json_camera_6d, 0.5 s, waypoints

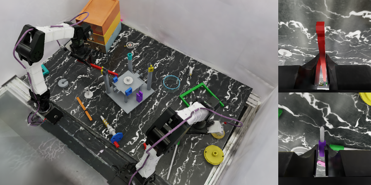R 244 187 1131, 13 53 84, -16 84 -51, 15. L -280 -159 1317, 0 52 86, 43 -77 47, 10. Camera 1105, 1 -53 -85
{"right": {"position": [0.244, 0.187, 1.131], "rotation": [0.978, 0.069, -0.197, -0.163, 0.843, -0.512], "gripper": 0.015}, "left": {"position": [-0.280, -0.159, 1.317], "rotation": [-0.905, -0.365, 0.220, 0.426, -0.774, 0.468], "gripper": 0.010}}

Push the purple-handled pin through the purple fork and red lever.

{"right": {"position": [0.154, 0.158, 1.124], "rotation": [0.990, -0.101, -0.101, 0.057, 0.928, -0.367], "gripper": 0.000}, "left": {"position": [-0.228, -0.146, 1.308], "rotation": [-0.842, -0.461, 0.281, 0.540, -0.723, 0.431], "gripper": 0.000}}
